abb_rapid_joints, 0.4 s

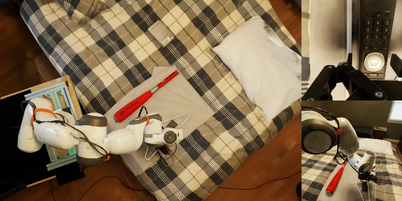R joints -32 54 6 -98 -10 152 -47, 582 -279 25, 0 -1 -100, -46 89 0, 67. Camera 519 -148 1475, 3 7 -100, 94 -33 0
MoveAbsJ [-31.7,54.0,6.1,-97.8,-10.4,152.0,-47.0], vmax, fine, tool0;
g_MoveTo 66.8;

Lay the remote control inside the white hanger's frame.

MoveAbsJ [-32.5,47.8,7.0,-101.5,-9.8,149.4,-47.5], vmax, fine, tool0;
g_MoveTo 66.3;
